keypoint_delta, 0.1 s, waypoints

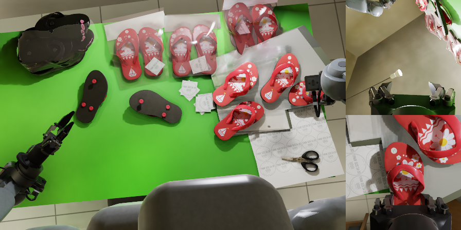R 473 1301 298, 21 97 12, -9 -11 99, 59. L -284 1178 187, 69 -26 68, -19 84 51, 81. Camera 1339, 0 99 16, 100 0 0

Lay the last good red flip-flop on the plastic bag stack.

R501501500498498512501502482 L499499500500506503503498498
